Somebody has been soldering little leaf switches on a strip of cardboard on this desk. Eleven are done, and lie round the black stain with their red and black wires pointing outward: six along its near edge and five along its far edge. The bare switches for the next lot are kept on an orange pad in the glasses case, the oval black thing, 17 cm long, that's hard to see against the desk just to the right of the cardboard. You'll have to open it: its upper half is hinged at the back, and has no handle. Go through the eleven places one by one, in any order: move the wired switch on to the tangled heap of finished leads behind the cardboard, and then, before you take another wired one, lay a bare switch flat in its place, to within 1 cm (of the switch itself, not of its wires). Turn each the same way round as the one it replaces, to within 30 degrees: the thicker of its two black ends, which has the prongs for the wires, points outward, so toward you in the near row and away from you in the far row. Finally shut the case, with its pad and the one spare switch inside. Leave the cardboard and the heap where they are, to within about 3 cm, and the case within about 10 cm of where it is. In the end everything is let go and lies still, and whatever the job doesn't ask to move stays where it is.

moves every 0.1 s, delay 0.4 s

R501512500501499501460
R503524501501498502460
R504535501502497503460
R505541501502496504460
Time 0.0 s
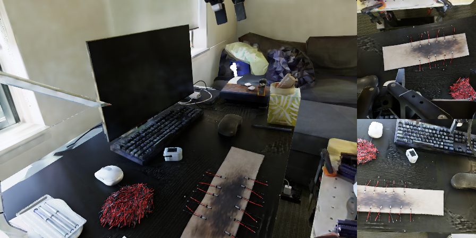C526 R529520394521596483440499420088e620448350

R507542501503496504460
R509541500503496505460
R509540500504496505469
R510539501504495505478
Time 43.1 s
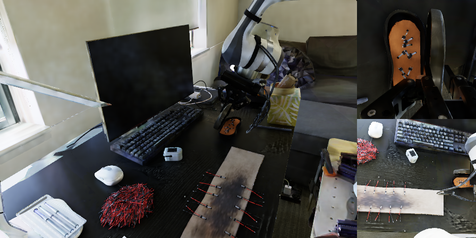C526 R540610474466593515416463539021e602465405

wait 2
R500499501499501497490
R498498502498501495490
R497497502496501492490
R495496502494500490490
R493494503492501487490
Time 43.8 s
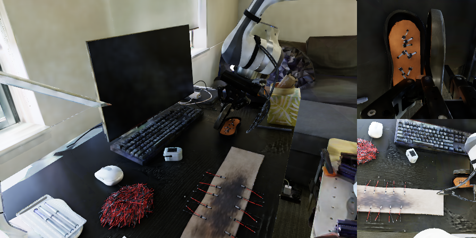C526 R540610474467593516416463539021e600465405

R491493504490501484490
R490494505490501482490
R489496505490501483490
R491499505492501485490
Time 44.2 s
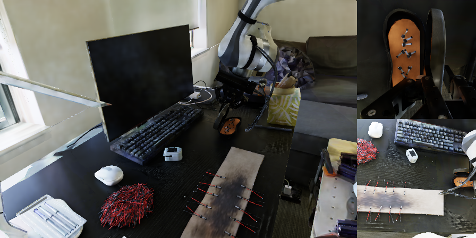C526 R539609475475596513413472540021e593464401

R493504507493501486490
R495508508493501486490
R494510509493501485490
R495509509495501488490
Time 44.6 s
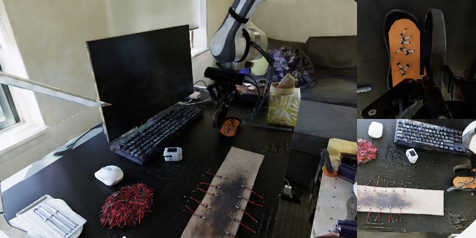C526 R535606475491599504409490541019e586465398

R497509508497501492490
R499508507498501495490
R503507505498501496490
R503505504498501496490
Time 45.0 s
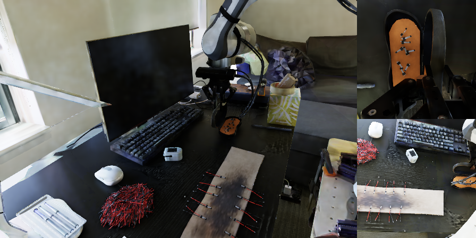C526 R534607475502600498409503542019e582467398

R503503503498501497490
R502503502499501497490
R502503502499501497490
R501503501
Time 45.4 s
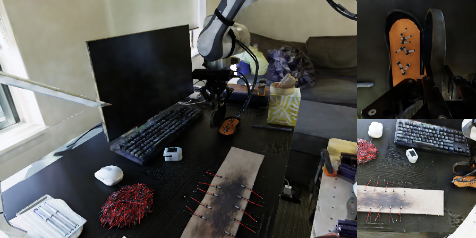C526 R533608477504600498409505542019e580469399

R500503501
R500502501
hold
hold
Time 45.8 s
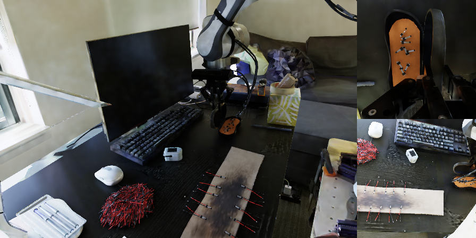C526 R534608477506600497410507543019e579469400

hold
hold
R499499498
R499499498
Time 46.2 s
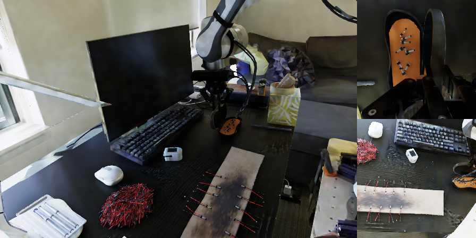C526 R534609477507600497410508543019e579470401

hold
hold
hold
hold
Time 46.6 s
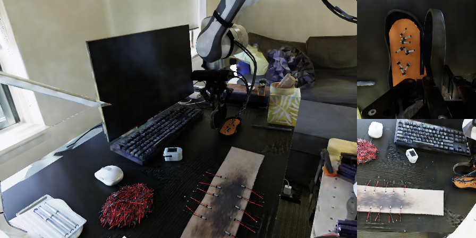C526 R533609477507600496410508543019e579470401

R501499500500500500521
R501499500500500500521
R501499499500500500521
R500499499500500500513
hold
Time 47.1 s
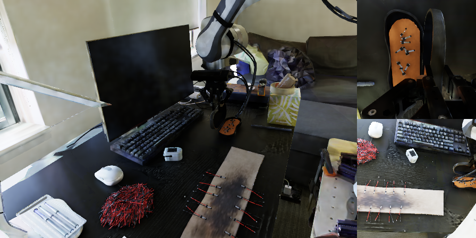C526 R533609477507600496410508543019e579470401

hold
hold
hold
hold
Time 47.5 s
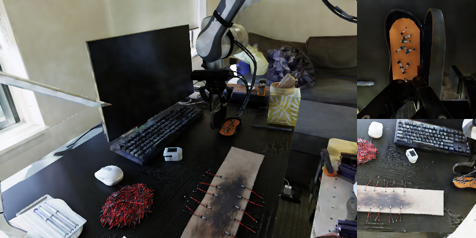C526 R533609477507600497410507543040e579470401

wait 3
R501495499
R501490499
R501479499
R501471499
R511473495501500502484
R519479491501500503484
R525487487501499503488
R522494488501499503500
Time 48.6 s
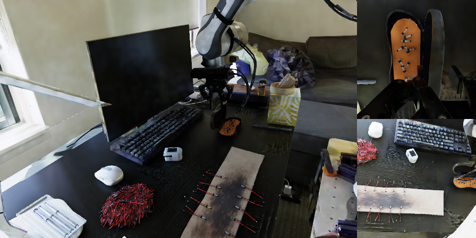C526 R533605477507600496410508543040e581468399

R518496490502498504500
R514497493503498504500
R512498494503497505500
R511498496503497505500
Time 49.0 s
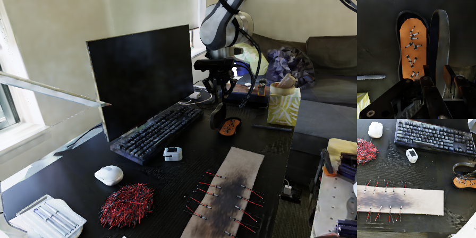C526 R538599475506600496411507544025e585464396

R510498497503497505500
R509498497503498505500
R508498497502498505500
R507498497502498505500
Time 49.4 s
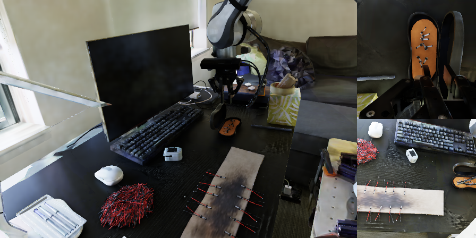C526 R542598472505600497410506544025e588461393

R504498499502476505500
R501499501501453505500
R499500502501436504500
R499500503501428504500
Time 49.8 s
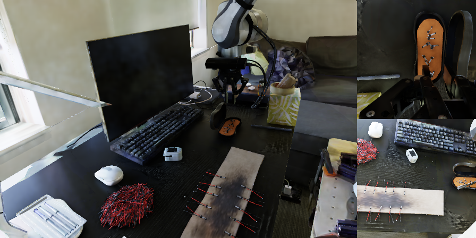C526 R546597471504600498410505544025e590460391

R499501504501425504500
R499501504502423504500
R500501505502423503500
R500501505502422503500
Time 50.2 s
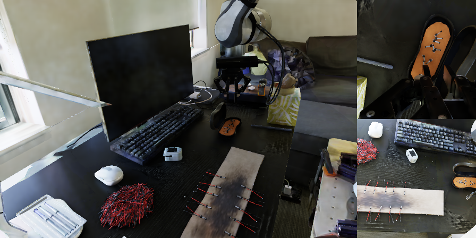C526 R546597470503600497400503493025e592459391

R499501504502445503500
R499501504502467503500
R499502504502484503500
R499502504503491502500
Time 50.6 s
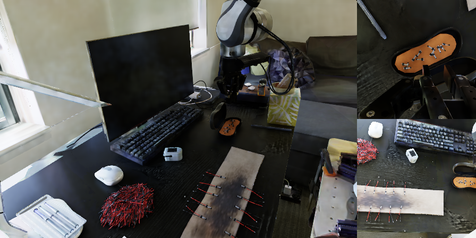C526 R546597471503600498434500425025e594459392

R499502504503495502500
R498502504503496503500
R499501504502497502500
R499501503
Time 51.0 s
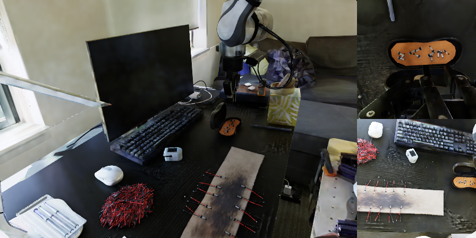C526 R546597471503600498454499411025e595459393

R499500502
hold
hold
hold
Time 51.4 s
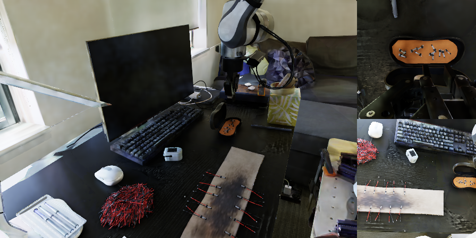C526 R546597472501600500458500409025e595459393

hold
R497508493501509502510
R494515488503517502510
R493522482504524503495
R491526478504527503487
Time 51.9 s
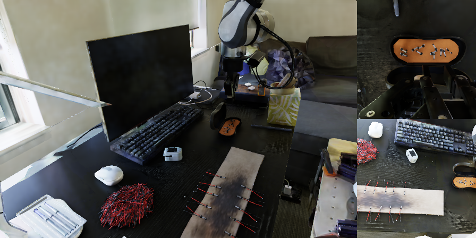C526 R546597472501600500458501409025e595459393

R491527478504528502489
R492528480504529502500
R493528482505529502500
R493529483505529501500
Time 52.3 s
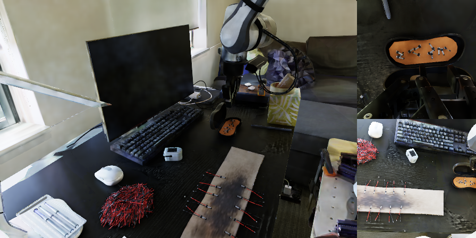C526 R544601468498600504443502418024e594459393

R496529489505529501500
R498528495505528501500
R500522501504521501500
R501520504503513500500
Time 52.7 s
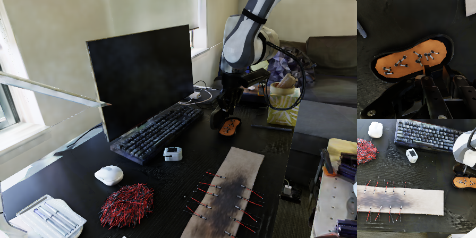C526 R541608462496600509423502437022e590460392

R502518506502507499500
R502517506501504499500
R501517505501503498500
R500516505501502498500
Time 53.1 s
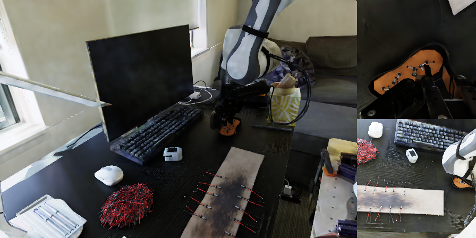C526 R540615459496599513411502455022e585462393

R499514506
R498513506
R498513507
R498512507
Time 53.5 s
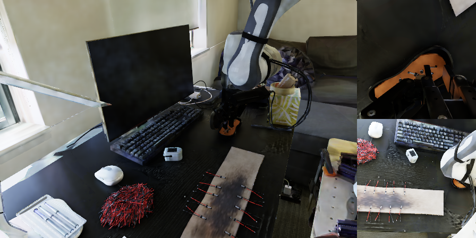C526 R541618459496599513410502457022e583464394

R498511508
R498509508
R497507509
R497506508
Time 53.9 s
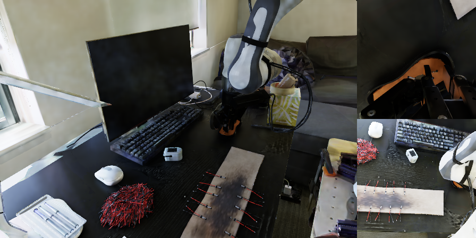C526 R542620458496599513410502457022e582465395

R497506508
R497506508
R498506507
R499505505
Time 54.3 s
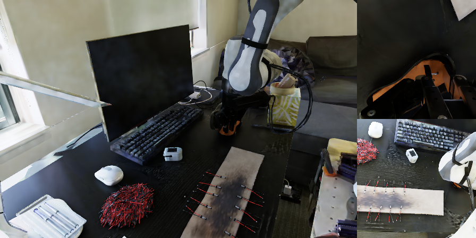C526 R542621458496599513410502457022e581466396

R500503502
hold
hold
R501498499
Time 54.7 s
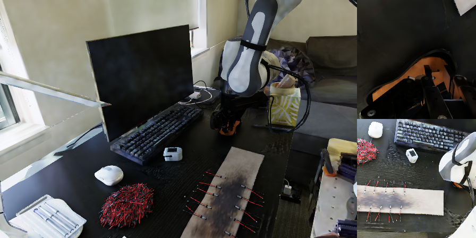C526 R541622460497599515409504458022e580467397

R501498499
R501498499
R501498499
R501498498
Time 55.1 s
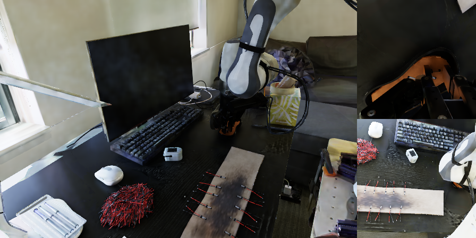C526 R541623460498599514409504458022e579468397

R501498499
R501498499
R501499499
R501501499
R501502499
R500503499
R500503499
R500504499
R500505499
R500505499
R500506499
R500506499
R500506499
R500506499
R500506499
R500505500
R499504500
R498502501
R498501502
R497500502
R498500502
R498500502
